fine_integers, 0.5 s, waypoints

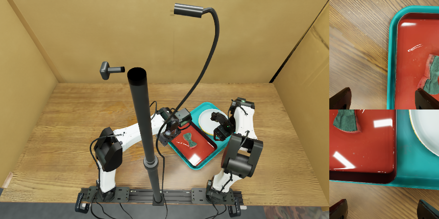R 265 -300 149, -1 23 -97, 62 -76 -19, 60. L 246 -35 164, 21 5 -98, 65 -75 10, 59. Camera -163 -40 994, 57 2 -82, 2 -100 -2
26511,-29990,14873,-27541,-9596,-957,5954,24601,-3508,16442,28953,10950,3299,5923

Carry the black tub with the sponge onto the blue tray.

27211,-30166,16080,-27570,-9951,-1574,5997,24585,-3655,17743,28585,10825,3310,6044
